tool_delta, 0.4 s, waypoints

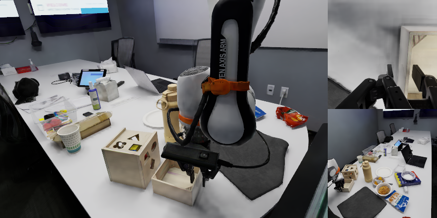R 65 452 435, 1 100 0, -89 1 46, 35. Camera 495, -4 42 91, 100 9 0

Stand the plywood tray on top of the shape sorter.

R498503498499501500465
